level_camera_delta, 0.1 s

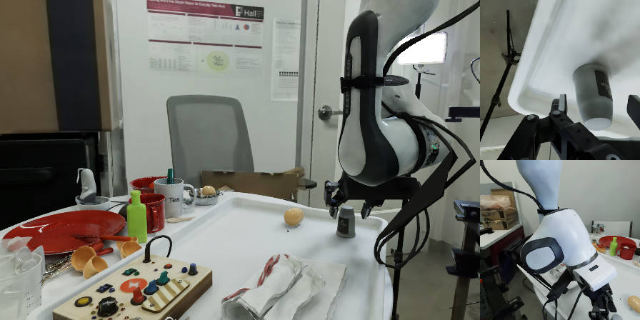R 260 268 730, 1 89 45, -100 0 2, 67. Camera 328, 0 18 98, 100 -1 0

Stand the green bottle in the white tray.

R478436469498494500499
